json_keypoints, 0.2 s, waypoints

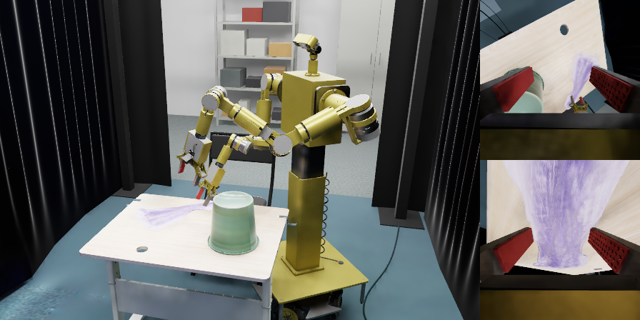R 512 -135 32, 51 8 -86, -15 99 0, 81. L 645 205 310, 21 -29 -93, 45 -82 36, 81. Camera 978 1745 959, -32 -88 -34, -94 34 0
{"right": {"points": [450.9, -144.1, 135.3, 519.2, -184.7, 32.3, 504.0, -85.1, 32.2]}, "left": {"points": [620.0, 240.4, 422.0, 667.7, 164.0, 328.0, 622.4, 246.3, 292.0]}}

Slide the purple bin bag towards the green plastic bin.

{"right": {"points": [450.5, -143.7, 133.1, 519.0, -184.9, 29.8, 503.5, -83.2, 30.2]}, "left": {"points": [619.4, 243.1, 419.5, 667.4, 166.3, 325.5, 620.1, 249.8, 289.2]}}
